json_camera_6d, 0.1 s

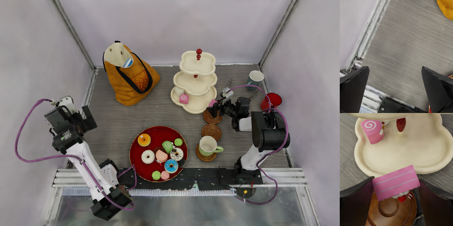R 242 -45 1041, -61 -48 62, 77 -55 33, 68. L -391 52 820, -29 -27 92, 91 -38 18, 86. Camera 963, -4 -50 -86
{"right": {"position": [0.242, -0.045, 1.041], "rotation": [-0.181, -0.682, -0.708, 0.768, -0.548, 0.332], "gripper": 0.068}, "left": {"position": [-0.391, 0.052, 0.820], "rotation": [-0.295, -0.886, -0.359, 0.909, -0.375, 0.180], "gripper": 0.086}}

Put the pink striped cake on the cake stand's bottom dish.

{"right": {"position": [0.237, -0.058, 1.032], "rotation": [-0.189, -0.625, -0.757, 0.744, -0.595, 0.305], "gripper": 0.061}, "left": {"position": [-0.390, 0.052, 0.820], "rotation": [-0.295, -0.886, -0.359, 0.910, -0.375, 0.178], "gripper": 0.086}}
